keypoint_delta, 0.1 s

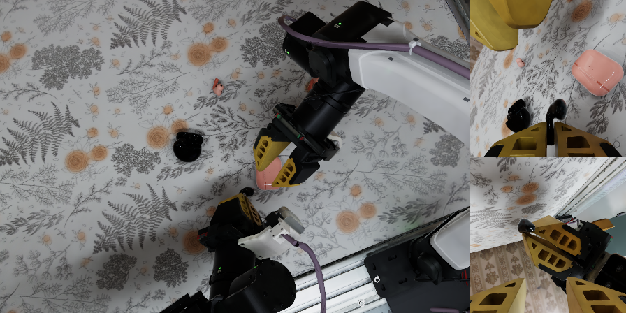R 58 626 103, -54 53 -65, 62 -27 -73, 29. L 14 676 67, 9 49 87, 64 64 -43, 4. Camera 762, 1 98 20, 100 -1 0

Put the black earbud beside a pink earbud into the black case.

R485509497494497504498493497 L501495486477467522484468512
